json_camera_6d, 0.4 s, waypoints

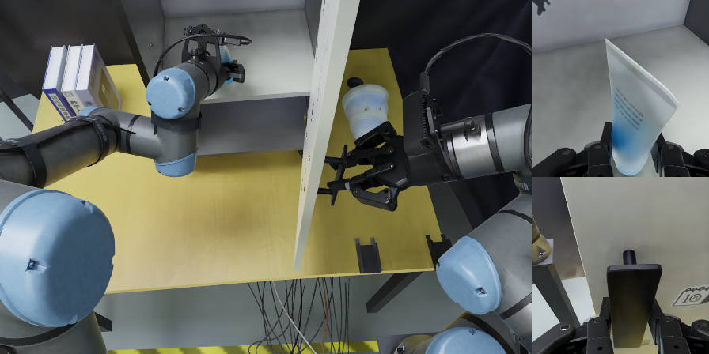R 109 -3 633, -80 18 57, 14 -87 47, 33. L -92 -259 946, 21 -42 88, 97 22 -13, 33. Camera 1088, -1 -48 -87
{"right": {"position": [0.109, -0.003, 0.633], "rotation": [-0.579, -0.459, -0.674, 0.141, -0.870, 0.472], "gripper": 0.033}, "left": {"position": [-0.092, -0.259, 0.946], "rotation": [0.141, -0.882, -0.449, 0.967, 0.221, -0.130], "gripper": 0.033}}

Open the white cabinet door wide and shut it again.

{"right": {"position": [0.109, -0.003, 0.633], "rotation": [-0.579, -0.459, -0.674, 0.142, -0.870, 0.472], "gripper": 0.000}, "left": {"position": [-0.092, -0.260, 0.945], "rotation": [0.141, -0.880, -0.454, 0.967, 0.222, -0.128], "gripper": 0.065}}
